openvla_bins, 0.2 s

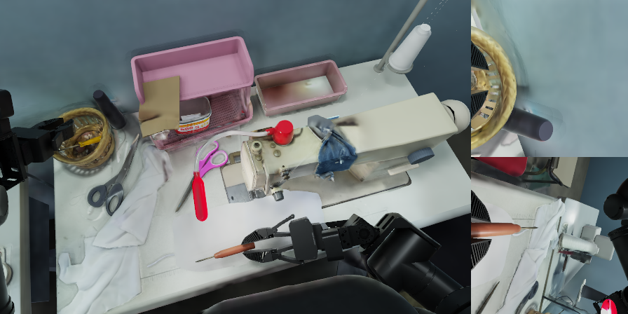R 29 196 630, -96 22 19, -19 -97 15, 16. L -410 -77 695, 10 -43 90, 99 13 -5, 20. Camera 726, 0 -40 -91

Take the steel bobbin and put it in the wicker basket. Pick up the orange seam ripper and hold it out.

128 128 128 128 128 128 0 130 127 149 113 125 126 0
